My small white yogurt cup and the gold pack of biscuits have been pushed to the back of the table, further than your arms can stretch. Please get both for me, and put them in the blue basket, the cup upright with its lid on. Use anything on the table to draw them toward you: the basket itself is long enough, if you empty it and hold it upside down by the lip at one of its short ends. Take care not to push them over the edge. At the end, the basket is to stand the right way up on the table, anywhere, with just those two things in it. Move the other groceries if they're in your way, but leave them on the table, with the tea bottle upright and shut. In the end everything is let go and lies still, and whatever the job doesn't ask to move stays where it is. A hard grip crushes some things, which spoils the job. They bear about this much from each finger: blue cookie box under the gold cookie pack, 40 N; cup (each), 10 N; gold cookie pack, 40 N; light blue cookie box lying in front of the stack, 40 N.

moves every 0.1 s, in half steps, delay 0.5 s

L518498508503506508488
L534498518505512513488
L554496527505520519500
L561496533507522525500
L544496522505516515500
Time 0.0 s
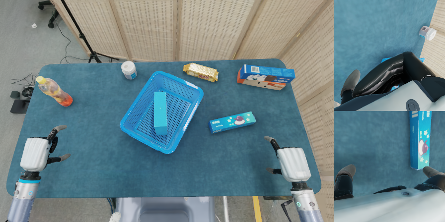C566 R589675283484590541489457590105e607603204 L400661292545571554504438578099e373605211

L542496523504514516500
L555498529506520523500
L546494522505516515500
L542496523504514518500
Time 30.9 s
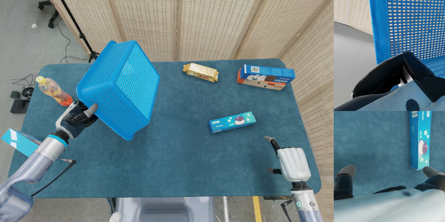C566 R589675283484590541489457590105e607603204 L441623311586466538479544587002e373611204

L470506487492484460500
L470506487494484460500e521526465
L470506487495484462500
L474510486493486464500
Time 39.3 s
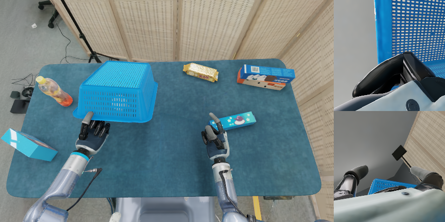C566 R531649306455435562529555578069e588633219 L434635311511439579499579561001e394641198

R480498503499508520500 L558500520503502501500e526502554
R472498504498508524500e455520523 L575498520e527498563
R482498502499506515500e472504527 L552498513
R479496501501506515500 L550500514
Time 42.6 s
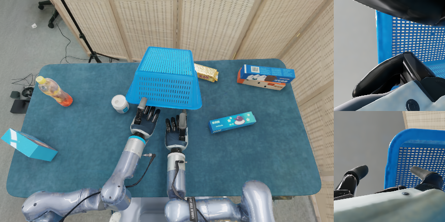C566 R508642313509426567510568573069e553636242 L476634324513434574502575566001e411634239

R499494509501496502500
R500492513499496504500
R503494514499496504500e513478512
R502492512e509478514
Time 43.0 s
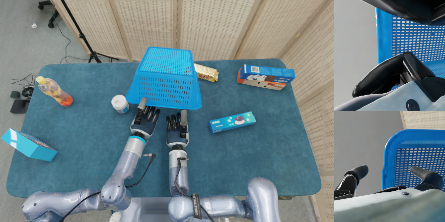C566 R509641316509427568506568573069e555633245 L476634324513434574502575566001e411634239

R500488511
R497490510
R498492507
R498492507
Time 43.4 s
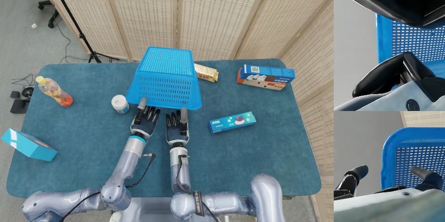C566 R509640318509427568503568573069e557630247 L476634324513434574502575566001e411634239

R501490508
R501488510
R500492506e503484508
R498492507e503484509
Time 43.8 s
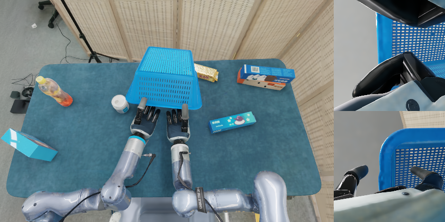C566 R509639320509427568502568573069e558627248 L476634324513434574502575566001e411634239

R499490509
R501488510
R500488506
R501486508
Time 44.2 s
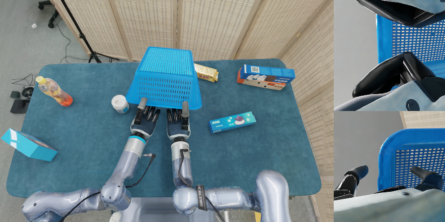C566 R509637322509427568502568573069e558625249 L476634324513434574502575566001e411634239

R500500500500500500500
R500500500
hold
hold
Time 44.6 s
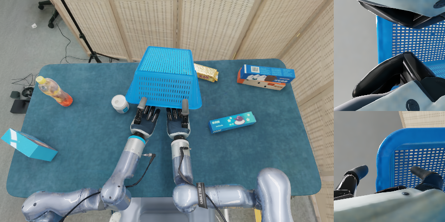C566 R509636323508428569502569572069e558623250 L476634324513434574503575566001e411634239

R499496498500500500460
R500494494500500500460
R499494496500500500460
R497496499501500502474
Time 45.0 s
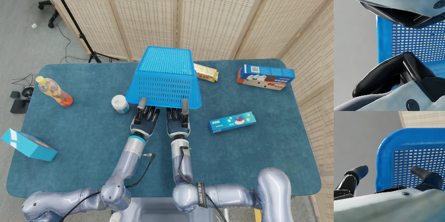C566 R509637323508428569502569572069e558623250 L476634324513434574502575566001e411634239

R498496501
R498496501
R500496500
R500496500
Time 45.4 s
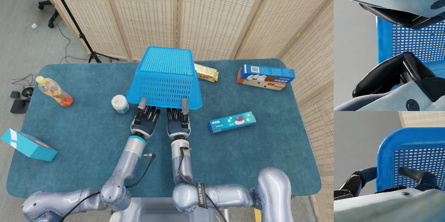C566 R509636322508428569503570572005e558623250 L476634324513434574503575566001e411634239

R500496500
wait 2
L498502501498500501540
L498502501498500501540
L498498501500500500540
L500496500502500499535
L500498500500500500523
L500502500498500501509
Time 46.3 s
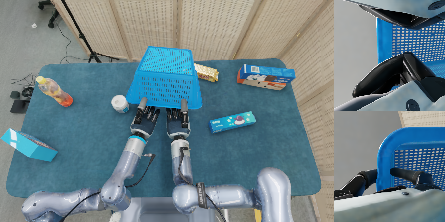C566 R509636322509428569502569572002e558623250 L476635324513434574503575566014e411634239

hold
hold
hold
hold
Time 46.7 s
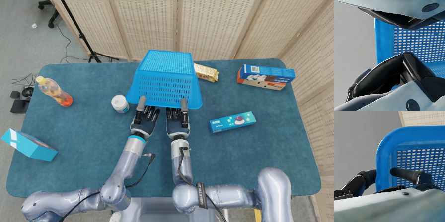C566 R509636322509428569502569572002e558623250 L476634324513434574502575566062e411634240

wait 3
L498520482
L495540463
L483560459496504508519
L471562466497506516519e457490481
L472540482498502513510e468482499
R519506519499504498500 L469530496498506524500
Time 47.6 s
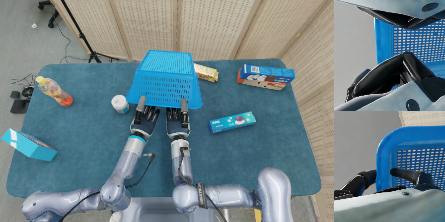C566 R509636322509428569502569572002e558623250 L476634323513434574502575566062e410634239

R541510536499510498500 L456534503497508533500
R557512547499516498500 L449534506498506530500
R556510548500516500500 L461528503498506524500
R553510547500514500500 L465528502497506522500
